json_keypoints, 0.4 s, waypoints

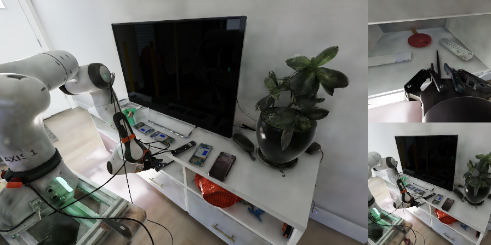R 487 -38 -162, 80 -31 -52, -38 -93 -2, 39. Camera -95 -589 631, 72 44 -54, 48 -87 -8
{"arm": {"points": [391.6, -0.7, -99.3, 498.1, -10.9, -161.1, 476.0, -65.1, -162.5]}}

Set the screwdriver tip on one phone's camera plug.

{"arm": {"points": [393.0, -1.5, -102.3, 497.8, -15.5, -166.2, 474.1, -69.5, -166.0]}}
